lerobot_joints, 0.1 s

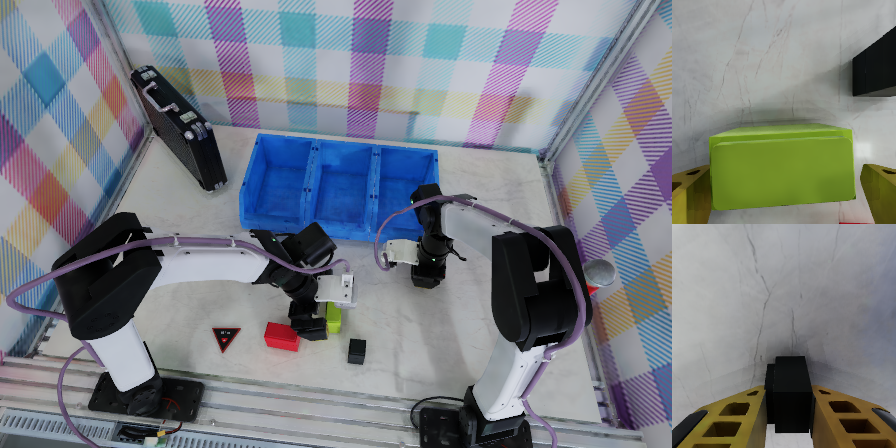R joints 17 105 66 -51 1 -69, 306 -213 31, 0 -1 -100, 100 -7 0, 23. L joints -50 100 57 -27 19 35, 193 -9 43, -6 -45 -89, -100 -1 7, 86. Camera -128 -44 833, 57 4 -82, 10 -99 2
{"right_j1.pos": 17.4, "right_j2.pos": 105.2, "right_j3.pos": 66.2, "right_j4.pos": -50.5, "right_j5.pos": 0.6, "right_j6.pos": -68.8, "right_grip.pos": 25, "left_j1.pos": -49.6, "left_j2.pos": 100.2, "left_j3.pos": 57.2, "left_j4.pos": -27.3, "left_j5.pos": 19.3, "left_j6.pos": 35.3, "left_grip.pos": 91}

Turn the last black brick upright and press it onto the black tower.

{"right_j1.pos": 17.4, "right_j2.pos": 104.8, "right_j3.pos": 67.0, "right_j4.pos": -51.7, "right_j5.pos": 0.6, "right_j6.pos": -68.8, "right_grip.pos": 17, "left_j1.pos": -49.6, "left_j2.pos": 96.8, "left_j3.pos": 59.9, "left_j4.pos": -30.3, "left_j5.pos": 19.3, "left_j6.pos": 35.2, "left_grip.pos": 91}
